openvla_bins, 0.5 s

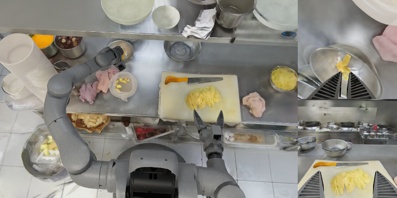R 290 66 1143, 6 -73 68, 100 4 -3, 119. L -186 -284 1445, 3 -25 97, -84 52 16, 15. Camera 1294, 0 -38 -93

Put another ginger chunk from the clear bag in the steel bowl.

128 128 128 128 128 128 252 128 125 138 127 127 128 56
